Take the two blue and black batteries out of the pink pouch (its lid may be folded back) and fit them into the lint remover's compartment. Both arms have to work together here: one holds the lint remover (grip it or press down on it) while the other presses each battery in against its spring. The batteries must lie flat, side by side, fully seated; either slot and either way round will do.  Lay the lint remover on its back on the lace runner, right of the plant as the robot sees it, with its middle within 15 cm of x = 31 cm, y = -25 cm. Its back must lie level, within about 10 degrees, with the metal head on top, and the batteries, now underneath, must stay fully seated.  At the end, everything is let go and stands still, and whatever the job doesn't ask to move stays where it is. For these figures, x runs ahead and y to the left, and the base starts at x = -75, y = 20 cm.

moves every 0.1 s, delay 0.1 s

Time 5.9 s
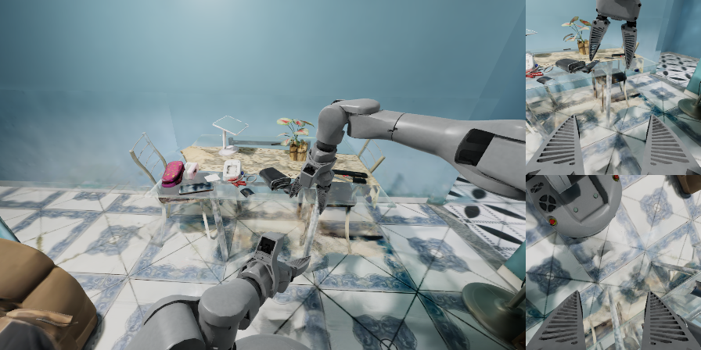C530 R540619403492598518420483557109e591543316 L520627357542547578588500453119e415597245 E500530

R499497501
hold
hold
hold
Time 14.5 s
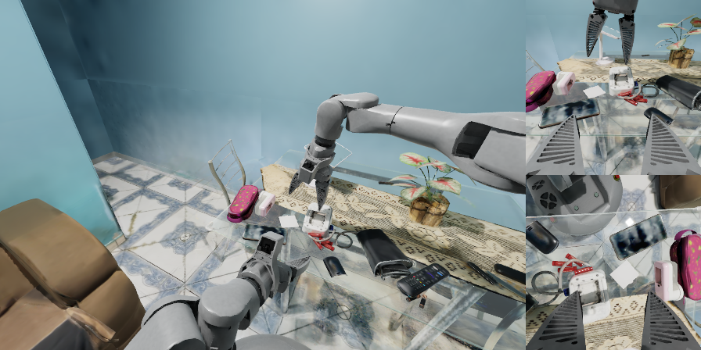C530 R536620406491598518418483555109e588543320 L517629359541547578589500454119e414600246 E500530

B522505511
B523505511
B523505511
B523505511
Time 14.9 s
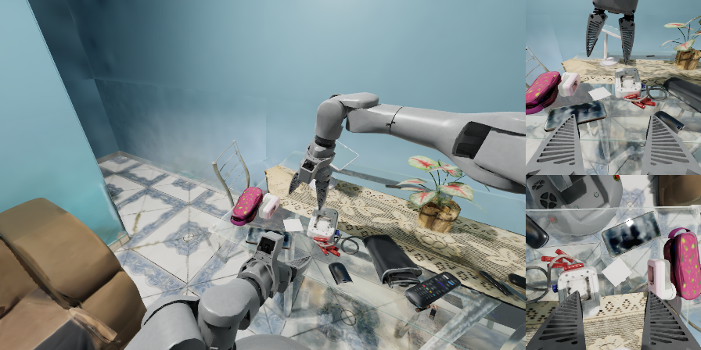C530 R536616409491598518418483555109e587539323 L517625362541547578589500454119e413596249 E500530

B523505511
B523506511
B523506511
B523506511
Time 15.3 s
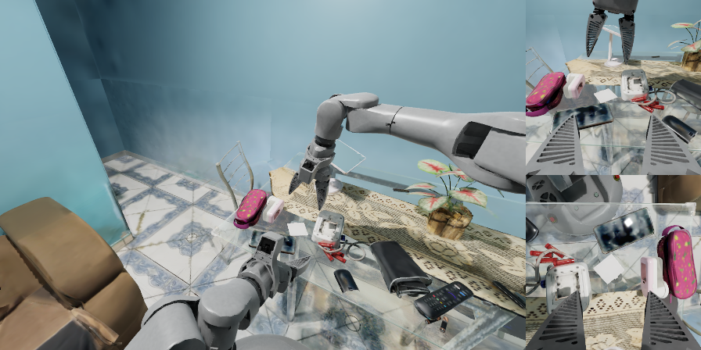C530 R538618405491598518418483554109e590541320 L519627358540547579589500455119e417598244 E500530

B523505511
B523505511
B523505511
B523505511
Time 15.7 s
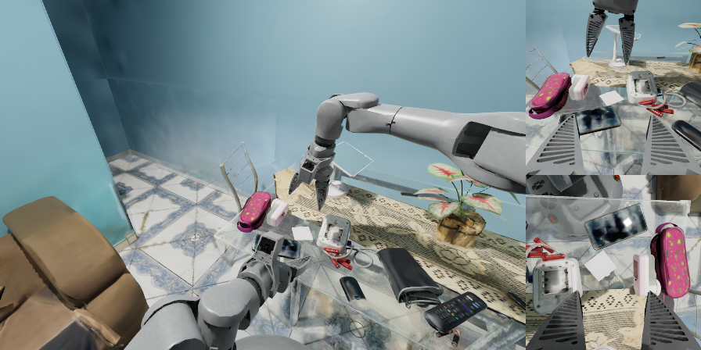C529 R536618407491598518418483554109e588542322 L518627360540547579589500454119e415598246 E500530

B523505511
B523505511
B523505511
B523505511
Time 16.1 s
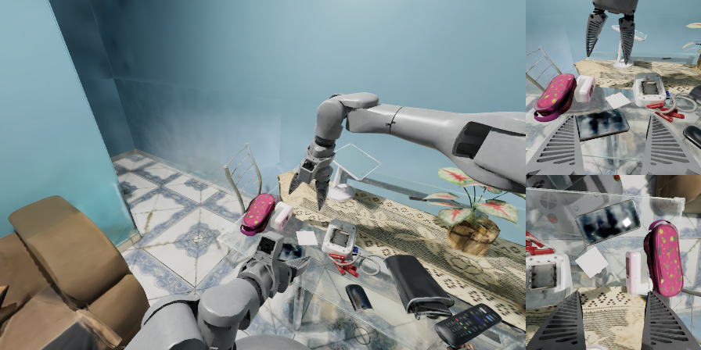C530 R535623405491598518418483554109e587547319 L517633358541547579589500454119e413603245 E500530

B523505511
B523505511
B523505511
B523505511
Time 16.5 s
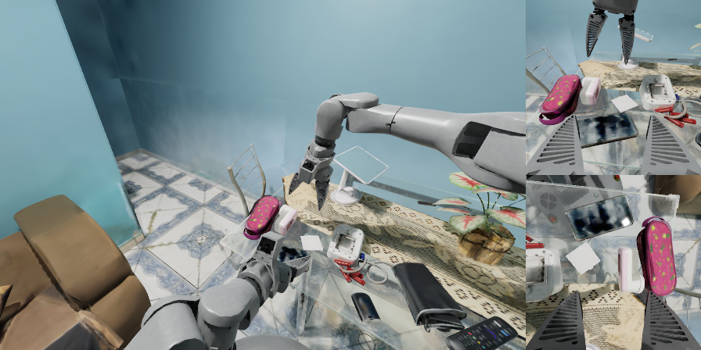C530 R539615407491598518418483554109e591539322 L520625361541547579589500454119e417596247 E500530

B523505511
B523505511
B523505511
B523505510
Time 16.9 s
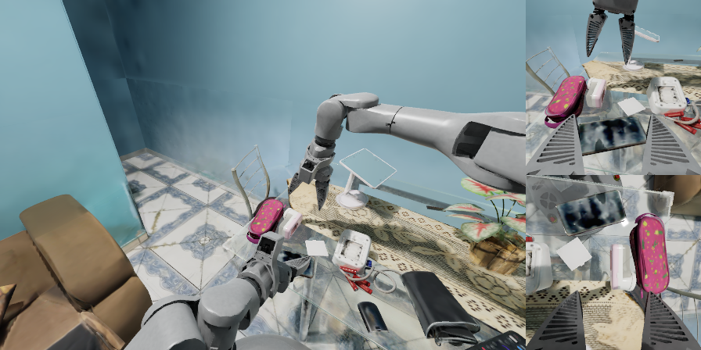C530 R538615406492598519418483555109e589539320 L519625360541547578588500453119e414596247 E500530

B523505510
B518504508
B513503505
B508502502
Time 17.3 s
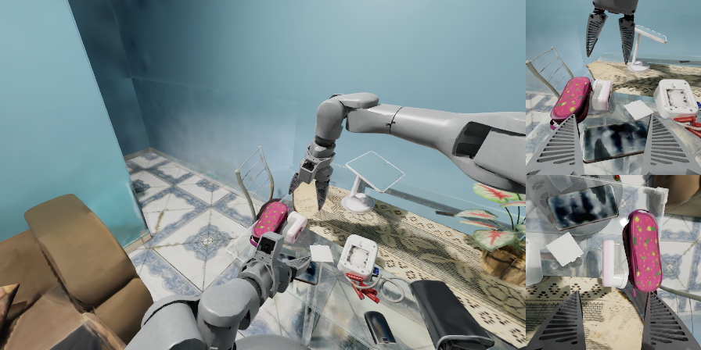C530 R537617408491598518418483554109e588541322 L518626361541547579589500454119e414597247 E500530

B505502501
hold
hold
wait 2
R498515501500500500480
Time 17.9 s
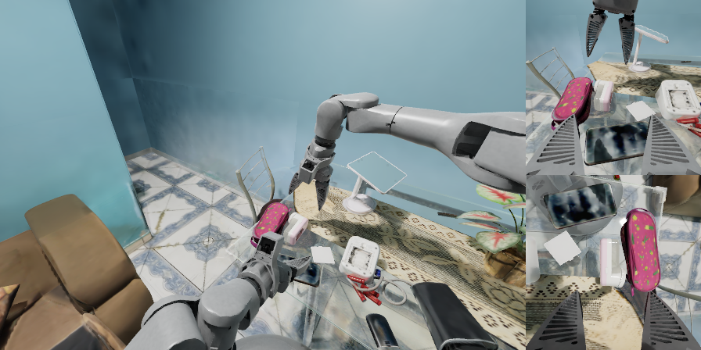C530 R537619406491598518418483554109e589543321 L519629360540547579589500454119e416599246 E500530

R497530502501500500480
R498533500500500500492
R498534500499500500494e497503500
R497534503500500500493e495501502
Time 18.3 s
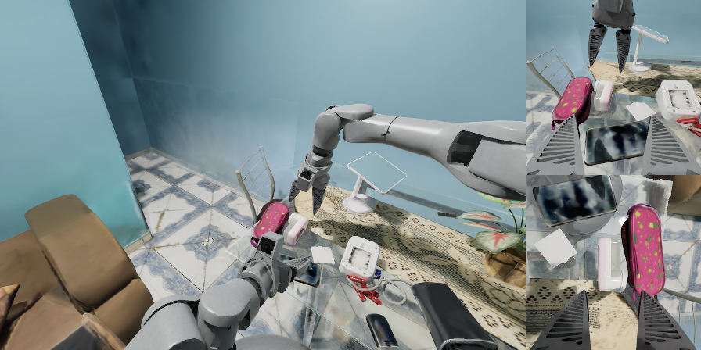C530 R537629407491598519418482554087e588546321 L519629360540547579589500454119e416599246 E500530

R496518505
R496515504
R499519504
R499521502
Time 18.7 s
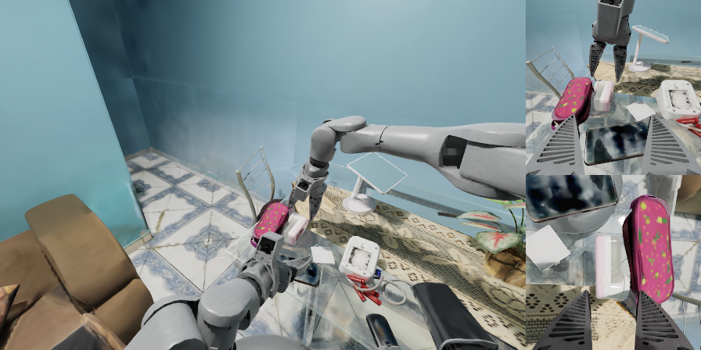C530 R536637409491598519418481554080e587547321 L519629360540547579589500454119e416599246 E500530

R499515500e496499502
R499513499e497497502
R498505504
R498506504
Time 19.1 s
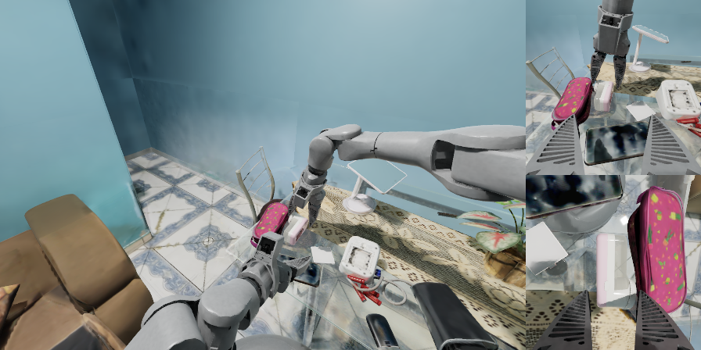C530 R536643409491598519418482554080e585548321 L519629360540547579589500454119e416599246 E500530

R498507501
R498509499
R499509499
R500509499
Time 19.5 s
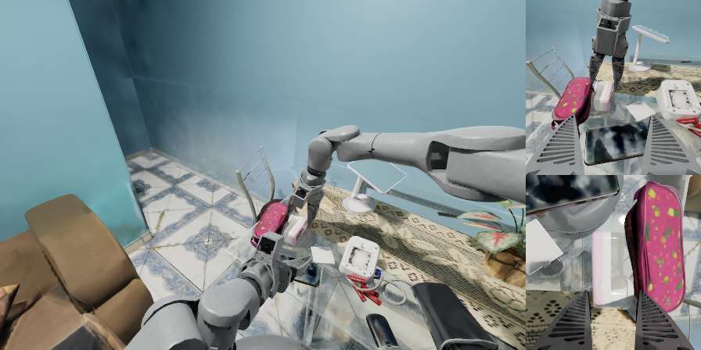C530 R535644410491598519418481554080e583548322 L519629360540547579589500454119e416599246 E500530

R500509500
R500508499e497497502
R500506499500499500460e499496501
R499498503500500500460
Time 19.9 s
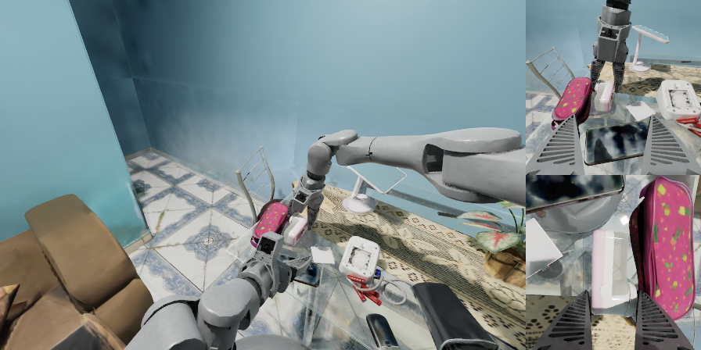C530 R535648409491598519418482554078e582549322 L519629360540547579589500454119e416599246 E500530

R498497502500500500465
R498499500500500500466
R499500499500500500466
R500500500
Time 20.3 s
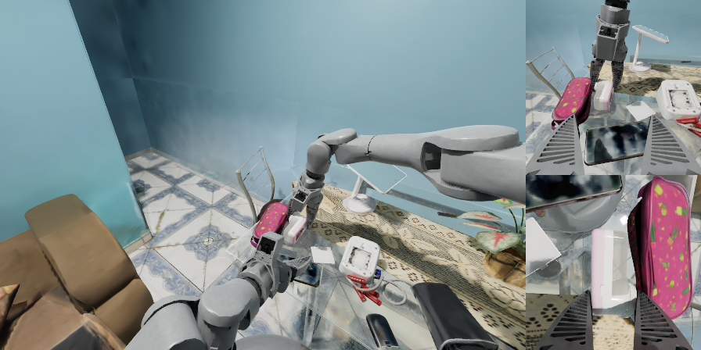C530 R535647410491598519417482554075e582548322 L519629360540547579589500454119e416599246 E500530

hold
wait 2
R502485499 L503510508
R504470498 L505521516
R503473500 L504516515
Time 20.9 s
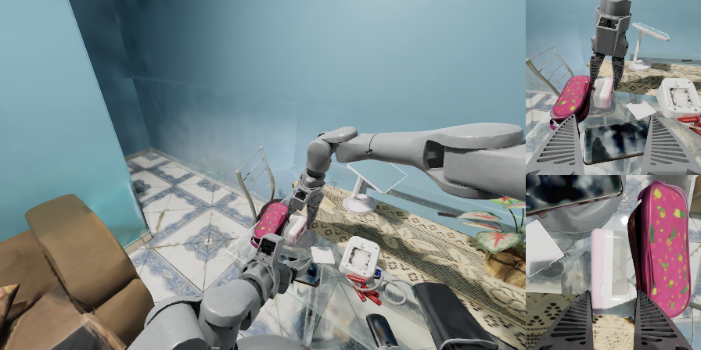C530 R535644409492598518417483554075e584547322 L519632361540547578589500454119e416600247 E500530

R503471501502502503490 L504513516
R504467498502503504490 L506517518
R506469499502503503490 L504515517
R507479498504506508490e534486485 L503513514
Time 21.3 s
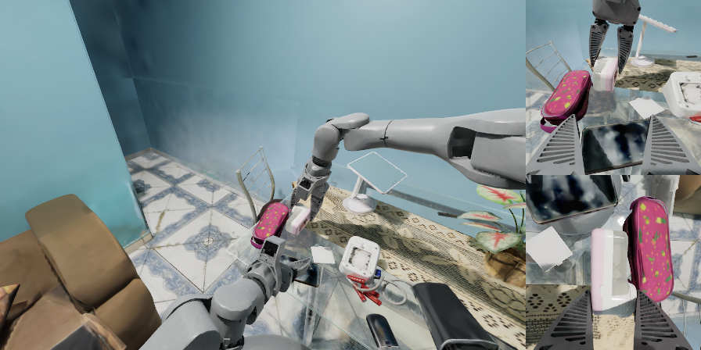C530 R537633408489597520419480555075e592541320 L521640367540547578589500454119e418600250 E500530

R508485496507510513490e547491474 L502515514
R514488495508512514490 L500516512
R513491494507512514490 L499513511
R512493494507512514490 L500507509
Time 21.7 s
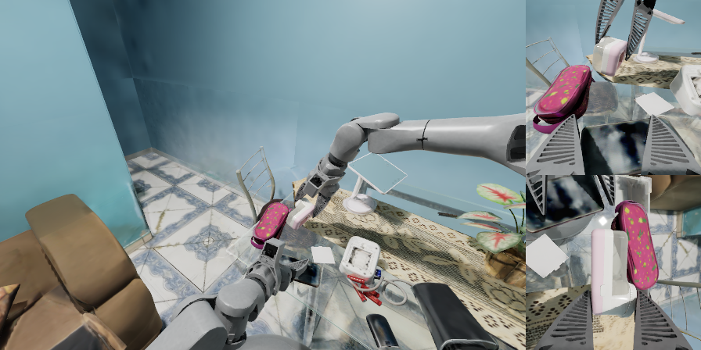C530 R539627406477592530431462562075e607539311 L521646371540547578589500455119e419600253 E500530

R511494493507512515490 L499501508
R511495492507512515490 L499497507
R512495492506512514490 L499497507
R512495492506512514490 L498498508
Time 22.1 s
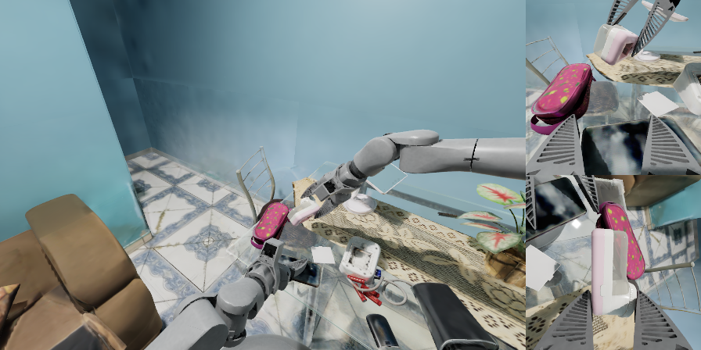C530 R542624404464583544452444567075e620541296 L521648373540547578589500454119e419600254 E500530

R512494493507512515490 L498499507
R512495492507512515490 L499498507
R512496492506512514490 L499498507
R512497491505512514490 L498494506
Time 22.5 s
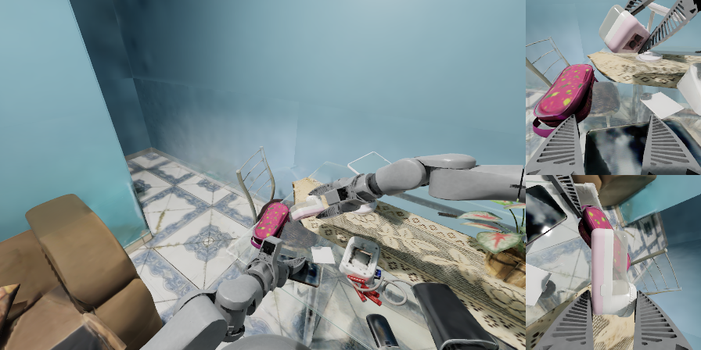C530 R546620402457569558476429567075e628544282 L520648375540547579589501454119e419600255 E500530

R511498490505512514490 L498490505
R510500489505512514490 L498488503
R509501489504512515490 L496488503
R508501489503511515490 L495489503
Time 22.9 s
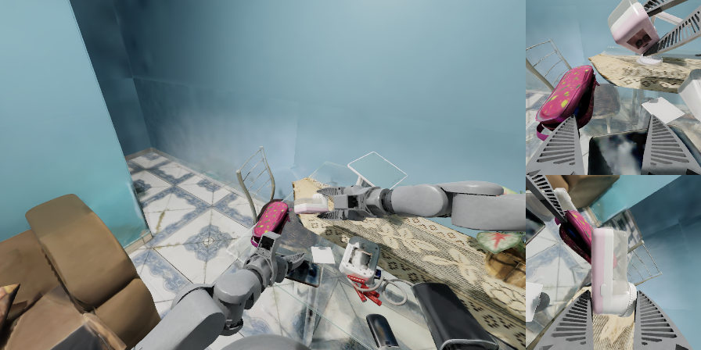C530 R549617400455554571503422562074e631544270 L519644376541547579589500454119e418600256 E500530

R506501488503511515490 L494489504
R503479501506511517490 L493489504
R502470508507511517490 L493489504
R503481502505510516490 L492490504
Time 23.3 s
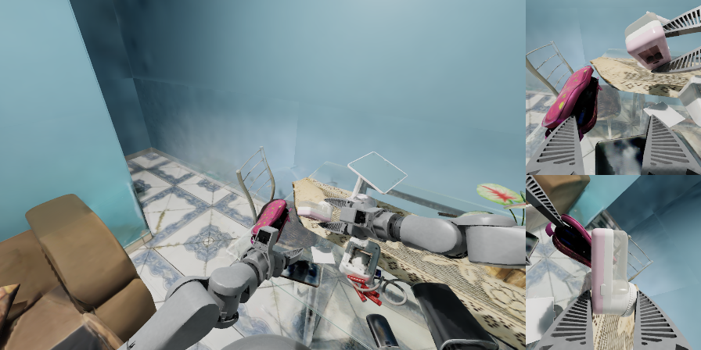C530 R552620394456543578530425559074e632542264 L517640377541547579589500454119e417599256 E500530

R502491496502510516490 L491490505
R501495494501510517490 L491491505
R499500490500509518490 L492491505
R497505487498508518490 L492492505
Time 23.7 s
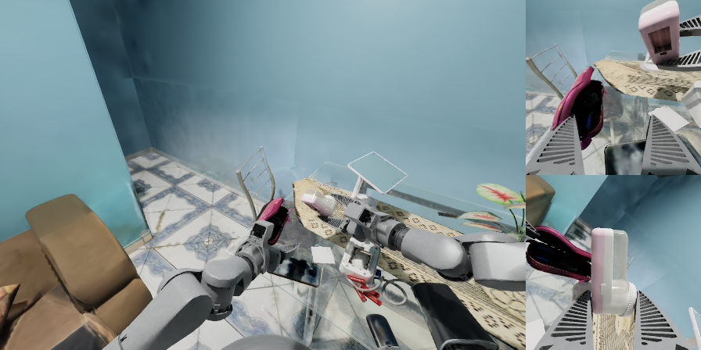C530 R553615394459531586555433550074e632543263 L514636379540547579589500455119e415598257 E500530

R498505488497508517490 L491493505
R497506489497508517490 L491494505
R496506489497507518490 L491494506
R495507488496506518490 L490495506
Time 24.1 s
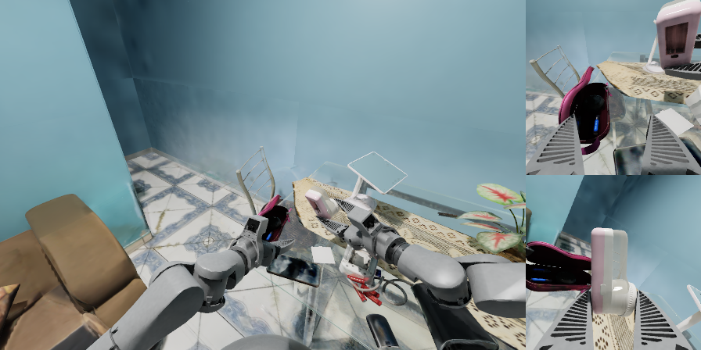C530 R552616391463524590575451544074e632544264 L510634381540547579589500455119e413597257 E500530

R496507488495507518490e498502512 L490495506
R495507488495506518490e498502513 L490497505
R492499494496505518490 L490497505
R493502493496505519490 L489498506
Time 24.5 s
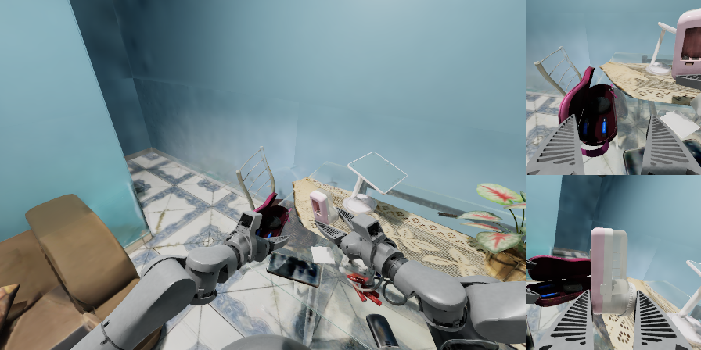C530 R551618386466522591588474539074e631546267 L506632383540547579589500455119e411595257 E500530

R493506490495506519490 L488499506
R493506490494505518490 L487501507
R493506489494505518490 L487501507499500500500
R492504490495505519490 L491501505496501502489
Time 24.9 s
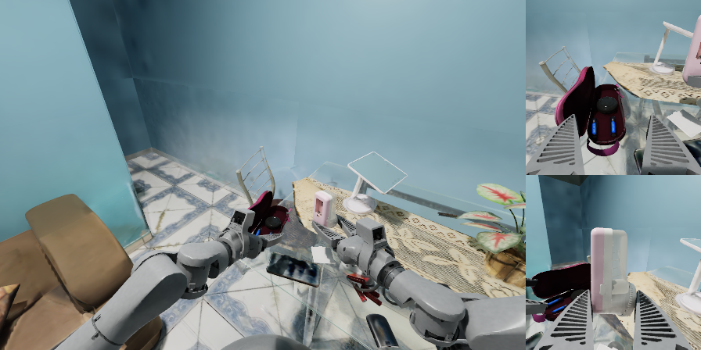C530 R549620383468520592594500533074e630549270 L501632385540547579589500455119e408594258 E500530

R491506489495505519490 L495501502493503504489
R492506489495505519490 L498499502492505506483
R492506489494505519490 L500497502492505506489
R493506490494505519490 L500496502492505506484
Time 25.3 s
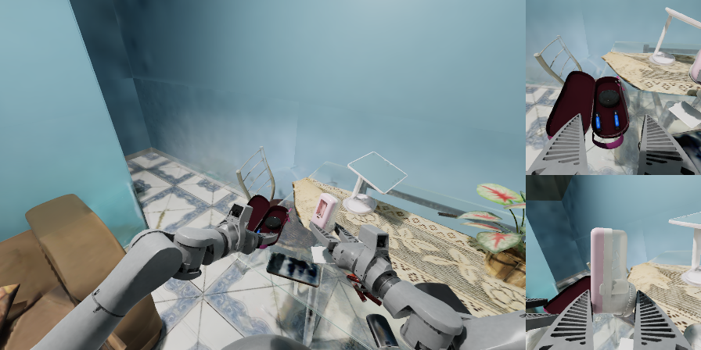C530 R547622380470519593593527524074e628554272 L499634385541557571587500451098e408592264 E500530

R492505490495505519490 L499497503492504506490
R491504489495505519490 L498497504493504507483
R491505489495505519490 L499497503493504506489e501482537
R492504490495505519490e496518488 L499497502492505506483e494472541
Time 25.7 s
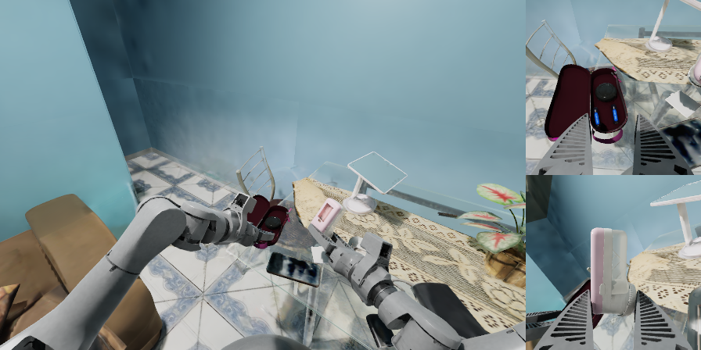C530 R545624376472520594585551515074e626559273 L500634384540568561583501445075e411589276 E500530

R492505489495505519490e497518483 L493497506492504508489
R495512483493505518490 L492495507493504508483
R495510485493505518490 L493494508494504507490
R493503490495505517490 L492494509495503507484
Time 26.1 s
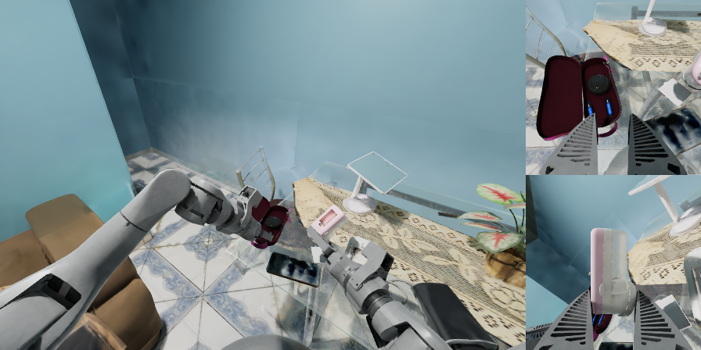C530 R542627373474520594569572504074e624565269 L501636382538579549579499439052e409577292 E500530

R494502492496504515490e498515481 L493494508495502506489e498462529
R495502493497503512490e499514476 L494494508496502505495e499467524
R499512487496502506490 L494491511
R499510490496502505490 L497493508499501501489
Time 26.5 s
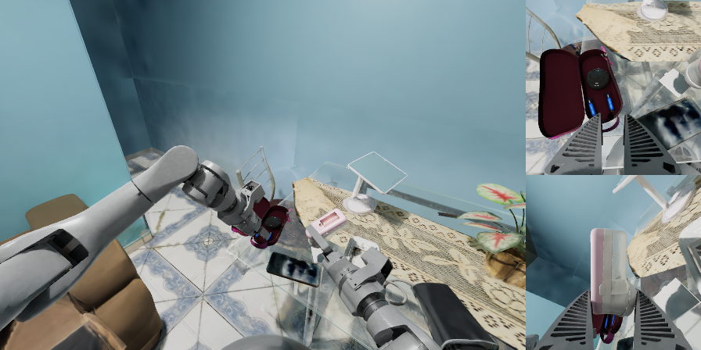C530 R540627371475520595555584497074e623570265 L499636383534585541576500436037e408564302 E500530

R498502495498502507490 L499498502497502502489
R498500496498503509490e498509483 L499499501497502503494e501474515
R498501495498503509490e498510481 L499496502497502503500e501472516
R498510488496501506490 L496491509
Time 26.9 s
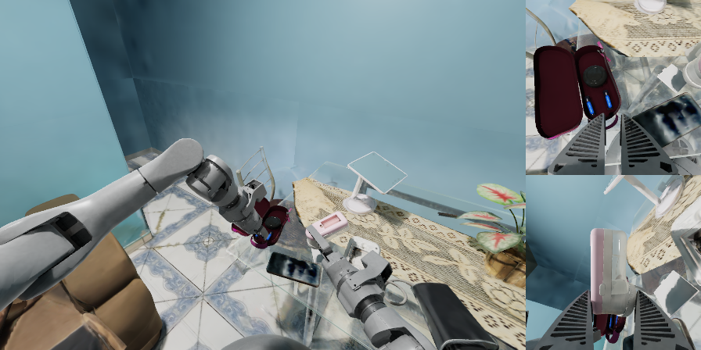C530 R540627371476519595546589494074e623572261 L499637382532588535575499433025e409558306 E500530

R499507492497501503490 L499492507
L501497501e501493504
Le501494503
L501497502
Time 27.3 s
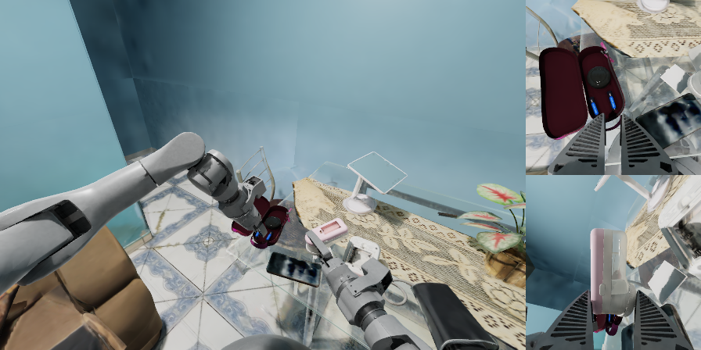C530 R539629368476522595542590490074e623573259 L498635384531588535575500433025e409554308 E500530

R502499501 L502498501
hold
hold
hold
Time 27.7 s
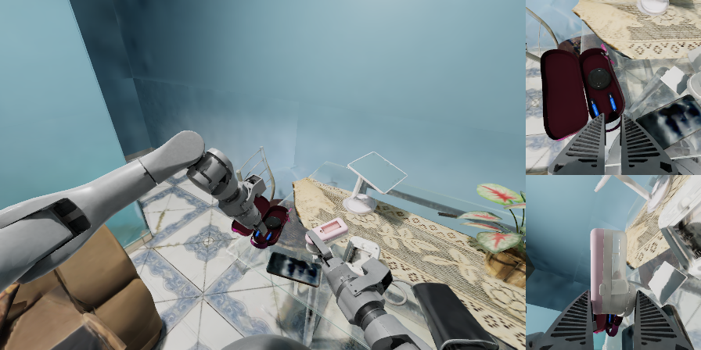C530 R539629368476521595542590490074e623573259 L498634384532588535575500433025e409554309 E500530

hold
hold
hold
L503507505497494498500
L507513511495488495500
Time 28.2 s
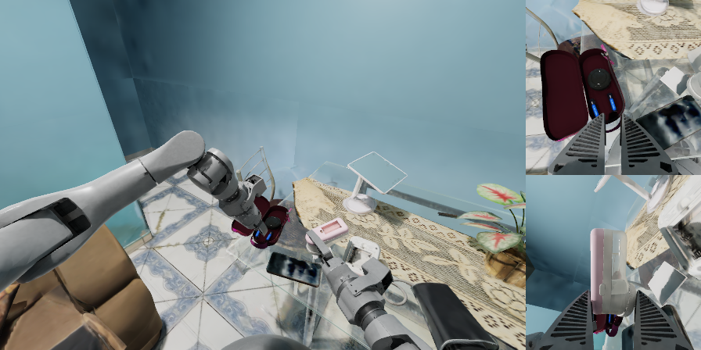C530 R539629368476521595542590490074e623573259 L499635385532588535576499434025e409553309 E500530

L506511509497492496500
L506511506497493497500e501492504
L505511509497491496500e501489506
L502504516499490496500
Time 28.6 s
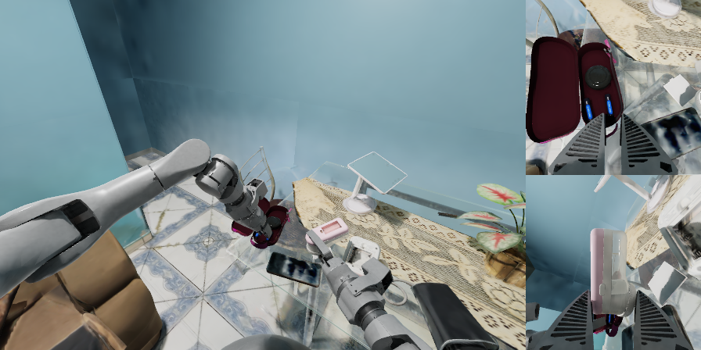C530 R539629368476522595542590490074e623573259 L502640386533588533582490444025e412554310 E500530

L500502511500494498500
L502505504499496499500
L502507503498495499500e503497503
L502507503498495498500e502496503
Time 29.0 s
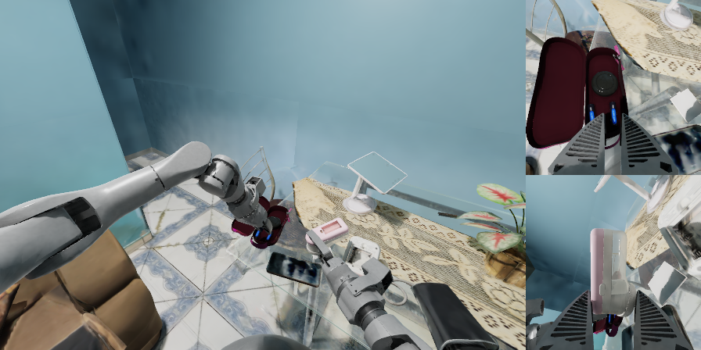C530 R539629368476522595542590490074e623573259 L503641390533588535587487452025e412553311 E500530

L500502508500496498500
L501503506499496499500
L502505503499496499500
L502505503499496499500
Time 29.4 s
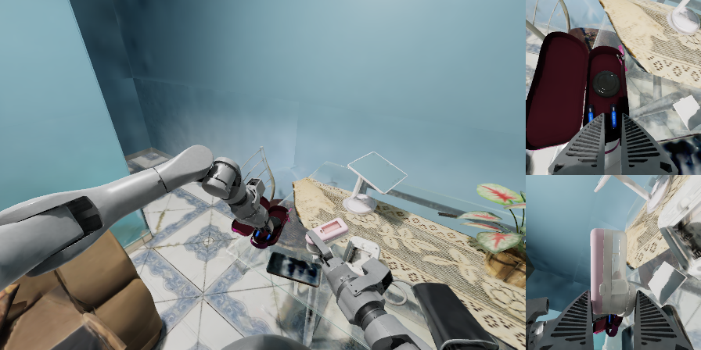C530 R539629368476522595542590490074e623573259 L504643392533587536589484457025e413553312 E500530

L501505501
L500503500
hold
hold
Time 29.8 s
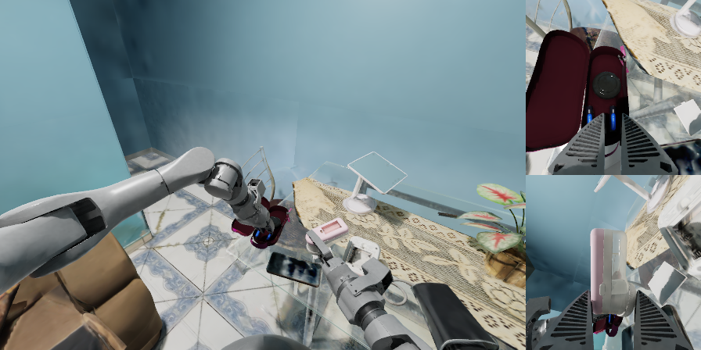C530 R539629368476522595542590490074e623573259 L504644393533587536590483459025e414553312 E500530

hold
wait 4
L501502500500500499493
L503504501500500499493
L502504501
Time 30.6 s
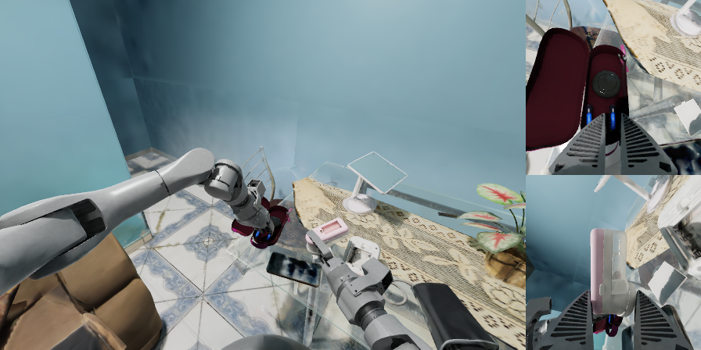C530 R539629368476522595542590490074e623573259 L505644393533587536590482460021e414554312 E500530

L501504500
L501505499
L501507499
L501506499
